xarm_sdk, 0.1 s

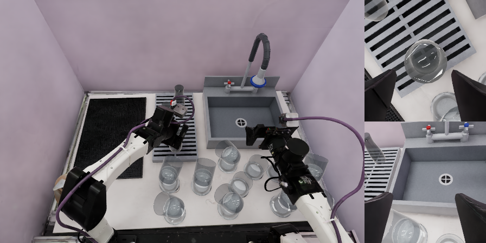R 345 -246 273, 98 13 -13, 11 -98 -15, 85. L 382 76 153, 59 -35 -73, -51 -86 0, 73. Camera -85 46 934, 57 -1 -82, 0 -100 1
right.set_servo_cartesian([345.3, -245.6, 273.3, -131.6, -78.4, -41.2])
right.set_gripper_position(850)
left.set_servo_cartesian([382.5, 75.9, 152.9, -179.8, -43.4, -30.9])
left.set_gripper_position(728)

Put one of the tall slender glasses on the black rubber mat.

right.set_servo_cartesian([345.3, -245.6, 273.5, -131.5, -78.4, -41.3])
left.set_servo_cartesian([402.7, 64.5, 148.9, -179.5, -45.6, -31.1])
left.set_gripper_position(723)
